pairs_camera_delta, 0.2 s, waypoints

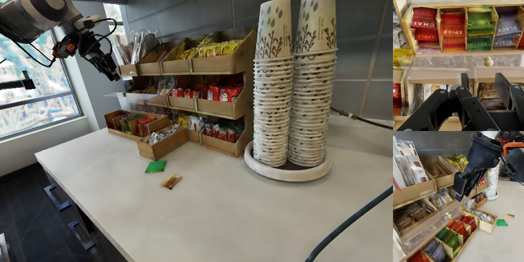R -325 -211 755, 39 67 63, -76 -16 64, 40. Camera 329, -12 -92 -38

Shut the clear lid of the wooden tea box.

position x=-4 y=+22 z=+28 rotation rx=-2.8 ry=-1.8 rz=+2.7 grip=+1
